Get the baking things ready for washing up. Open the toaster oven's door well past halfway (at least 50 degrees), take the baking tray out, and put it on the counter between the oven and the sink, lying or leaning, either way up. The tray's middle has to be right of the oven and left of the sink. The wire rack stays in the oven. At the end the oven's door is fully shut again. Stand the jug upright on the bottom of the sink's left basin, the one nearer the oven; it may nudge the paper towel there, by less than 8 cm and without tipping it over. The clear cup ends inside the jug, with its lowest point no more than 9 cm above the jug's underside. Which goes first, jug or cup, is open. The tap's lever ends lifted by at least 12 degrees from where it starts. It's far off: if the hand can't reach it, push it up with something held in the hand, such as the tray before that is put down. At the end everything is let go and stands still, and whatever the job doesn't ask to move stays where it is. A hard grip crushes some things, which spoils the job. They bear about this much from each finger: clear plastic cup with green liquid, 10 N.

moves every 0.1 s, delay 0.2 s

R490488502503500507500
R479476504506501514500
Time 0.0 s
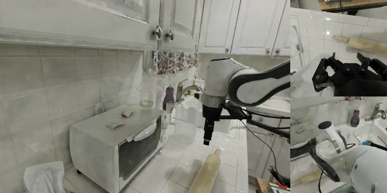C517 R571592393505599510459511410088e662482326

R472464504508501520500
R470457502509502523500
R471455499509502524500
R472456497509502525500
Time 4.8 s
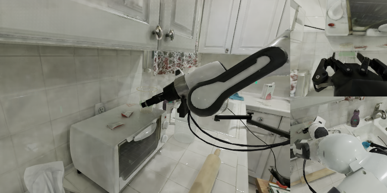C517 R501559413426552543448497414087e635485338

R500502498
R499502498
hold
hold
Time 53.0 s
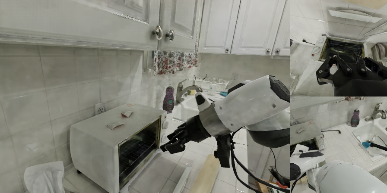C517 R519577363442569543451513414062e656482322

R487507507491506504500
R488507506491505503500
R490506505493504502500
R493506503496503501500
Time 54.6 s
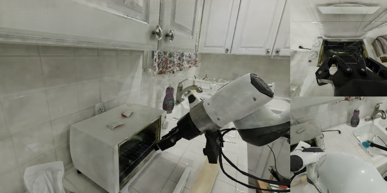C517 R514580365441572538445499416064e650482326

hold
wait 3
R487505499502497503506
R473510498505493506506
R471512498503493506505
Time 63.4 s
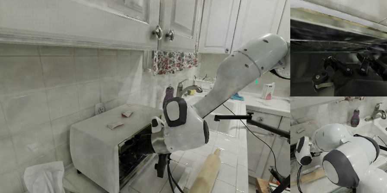C517 R475598378417546532467506406088e615501360

R493502486505500491500
R494503491505500490500
R494501495504499492500
R494503497502498493500
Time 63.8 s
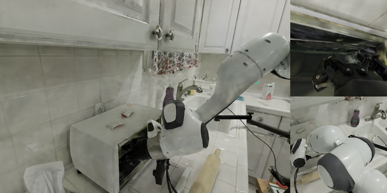C517 R473600372421551534466510406088e612501356

R495505499501498493500
R495507499501498493500
R494509498500497493500
R493510497499497493500
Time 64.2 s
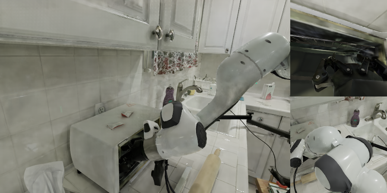C517 R473601372424554536466515407088e611501355

R492510496498496494500
R492509496498496496500
R492507496498496497500
R493506496499497497500
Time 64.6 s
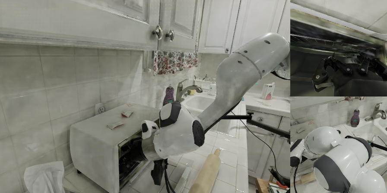C517 R473602372426557537466516407088e610501355

R493505496499497497500
R493505496499497497500
R494504497499497498500
R495504497499497499500
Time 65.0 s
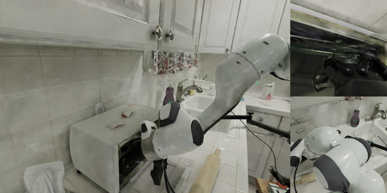C517 R473603372427558536467516407088e610502355

R496503496
R497502495
R498502495
R499502495
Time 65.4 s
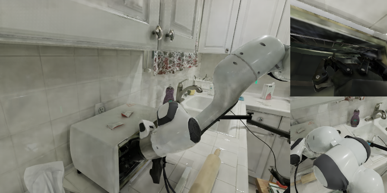C517 R472603372427559534469516406088e609503356

R499502495
R499502495
R499502495
R499502495
R499502495
R499502495
R500500498
R502499501
R503499502
R504500504
R506499507
R508499510
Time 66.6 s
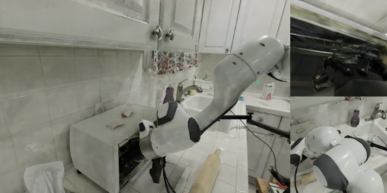C517 R471603372427559534469516406088e609503356

R510498513
R512498515501500501500
R512498517
R514497519
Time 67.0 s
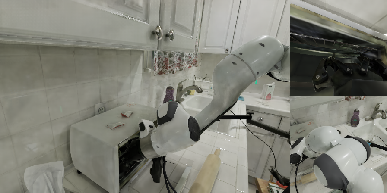C517 R472603372426559533471515406088e609503356

R515497521500503502500
R516497521500503502500
R515498520500503501500
R515498517500503501500
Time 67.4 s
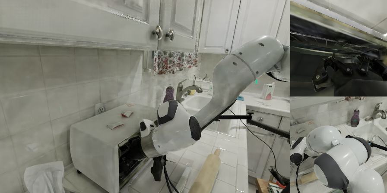C517 R472603374426559532472516405088e609503356

R514498515500503501500
R513498514501503501500
R513498514501503501500
R513498514501503501500
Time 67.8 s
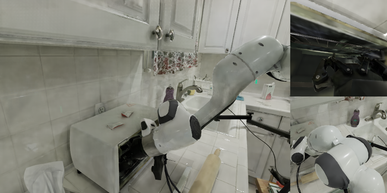C517 R472603375425558532472516405088e610503357

R513498513501503500500
R511498510
R509498505
R506498501
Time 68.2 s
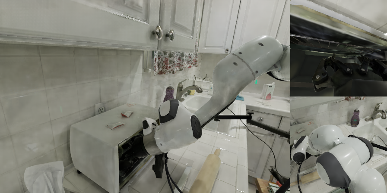C517 R474603377425558533470515406088e610503358

R504498502
R502498503
R500498504
R499498505
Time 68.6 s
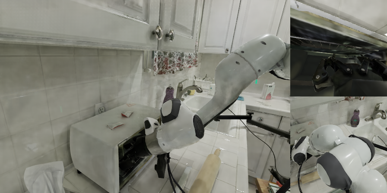C517 R476603377426558533470515406088e611502357

R499498505
R499498505
R499498505
R499498505
R499499505
R499499505
R502498506
R505498508
R508497506
R510496504
R514496502
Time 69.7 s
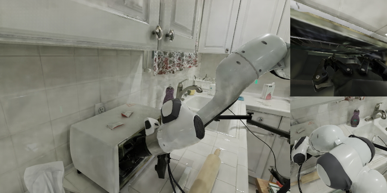C517 R476603377426558533470516406088e612501357

R516496500
R517496500
R516496500
R515496501
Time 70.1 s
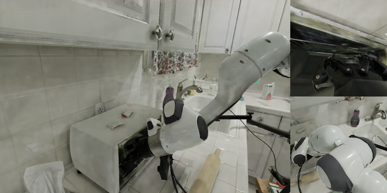C517 R478603375426558533470515406088e613500356

R514496502
R513496502
R512496503
R510496504
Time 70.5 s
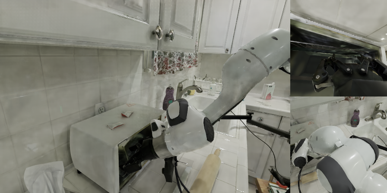C517 R482603373426559534470516406088e615498354

R507496505
R504496506
R502496507
R501496508
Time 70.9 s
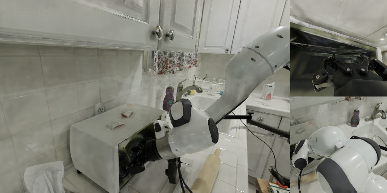C517 R484603372426559534470516406088e617496352

R500496508
R500496508
R500496508
R500496508
R500496508
R500496508
R500496508
R500496508
R500496508
R497496503501501502500
R493495499
R484496502501502504500
R476496505501503505500
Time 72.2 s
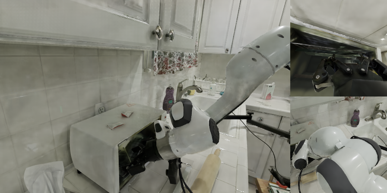C517 R485603372426558534469516406088e617496352

R470497508501503505500
R466499509500503505500
R467500508499502504500
R469502507499501504500
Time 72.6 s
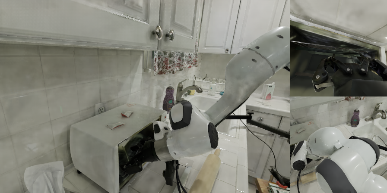C517 R482602373426555539465518408088e616497352

R471504505498501503500
R474505498498499502500
R478506494497498501500
R482506493497497501500
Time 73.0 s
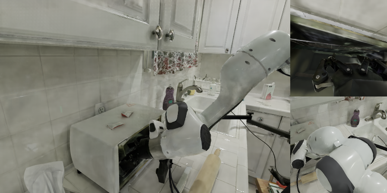C517 R478601379426552543461518410088e614499354

R484505494497497500500
R486505495497497500500
R487505495497496500500
R487505495497496500500
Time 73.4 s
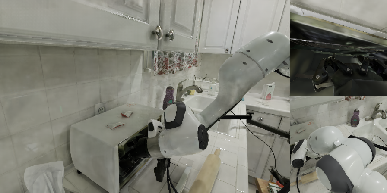C517 R477601380426551544460518410088e613500355

R487505492497496500500
R486505490497495500500
R486506489497495500500
R486506488497495500500
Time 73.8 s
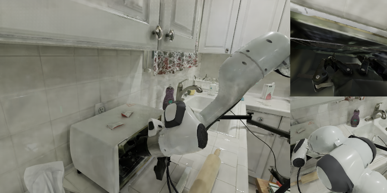C517 R477601382426551544459518411088e613500355

R486506488496496500500
R486506488496496500500
R487506488496496500500
R489505489497496500500
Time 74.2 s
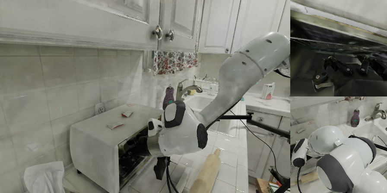C517 R477601382426551544459518410088e613500356

R492505491498497500500
R496504494
R499503496
R502502498
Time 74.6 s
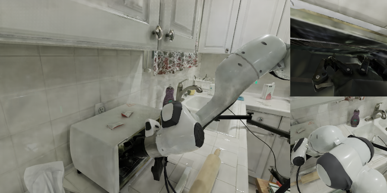C517 R474602380424551540462516409088e611502357

R503502500
R504502500
R504502500
R504502500
R504502500
R504502500
R504502500
R504502500
R504499500501501500500
R504497500501501501500
R504497500
R504497500
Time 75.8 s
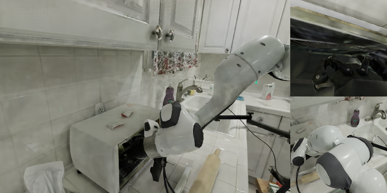C517 R473602379424551539463515408088e611502357

R501497495
R499498490
R498502490
R498504492
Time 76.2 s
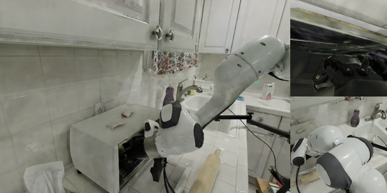C517 R473602379424551539463515408088e611502357

R497502496
R498502499
R498502500
R498502500
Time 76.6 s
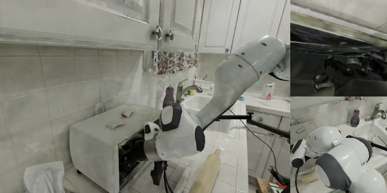C517 R473603376423551539464515408088e610502356

R500501502
R501501504
R502501507
R504500509
R505500511
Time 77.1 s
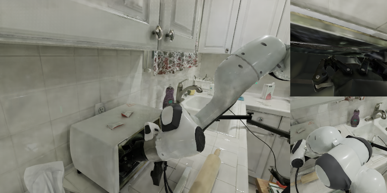C517 R473603376423551539463515408088e610502356

R506500513
R506500513
R506500513
R506500513
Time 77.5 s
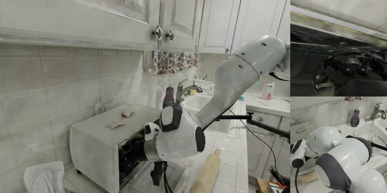C517 R473603376423551539463515408088e610502356

R506500513
R506500513
R506500513
R506500513
R506500513
R506500513
R506500513
R506500513
R506500513
R506500513
R506499513
R506498513
R506498513
R506498513
R506498513
R506498513
R506498513
R506498513
R506498513
R506498513
R506498512
R506498512
R506498512
R506498512
R505498511
R504498509
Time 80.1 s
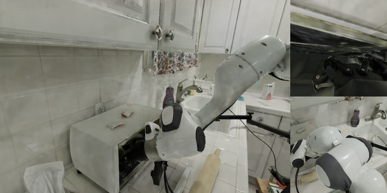C517 R473603377423551539463515408088e610502356

R503498508
R503498507
R503499507
R503499506
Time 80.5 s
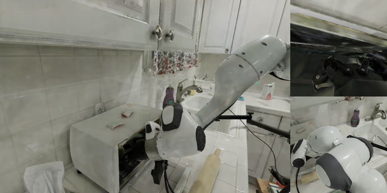C517 R474603378423551540462515409088e611502357

R503499506
R502499506
R502499506
R502499506
R502499506
R502499506
R502499506
R502499506
R502499506
R505498505500500498500
R507497505
R511497502500500497500
R515497500500500496500
R519497498500501495500
R521497496500501495500
R517497499501501496500
